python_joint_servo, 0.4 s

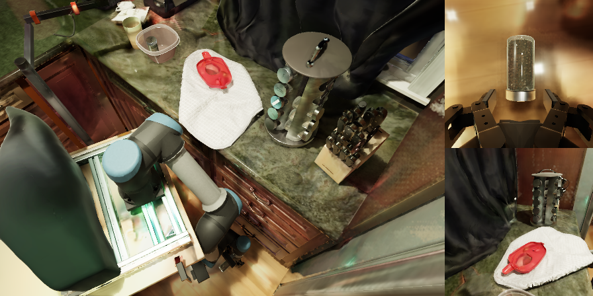R joints -240 50 37 -173 -104 105, 252 -292 -871, -24 -6 -97, -25 97 0, 63. Camera 115 -449 834, 21 44 -87, 90 -43 0
arm.servo_j([-4.198, 0.867, 0.653, -3.026, -1.808, 1.838])
arm.gripper.move(0.063)

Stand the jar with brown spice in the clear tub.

arm.servo_j([-4.198, 0.949, 0.503, -2.958, -1.808, 1.838])
arm.gripper.move(0.023)
